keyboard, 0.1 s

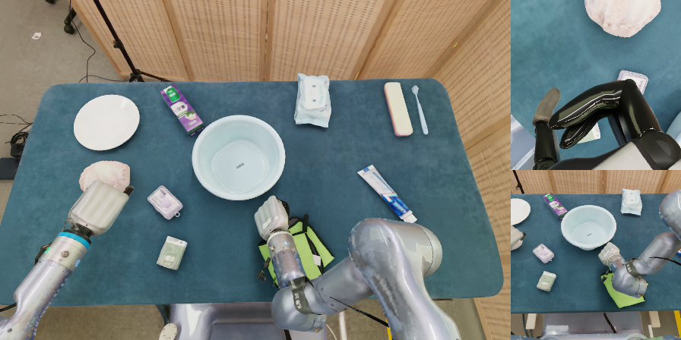R 78 768 146, 26 95 -16, -48 28 83, 27, tips -16 97 115, -33 121 140, -31 82 86, -44 81 73, -56 85 58. L -335 661 170, -4 99 10, 49 -7 87, 82, tips 26 70 135, 37 140 139, 39 76 92, 48 77 72, 67 76 67. Camera 797, 0 93 38, 100 0 0

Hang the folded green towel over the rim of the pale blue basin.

R> a1 f4 L> z7
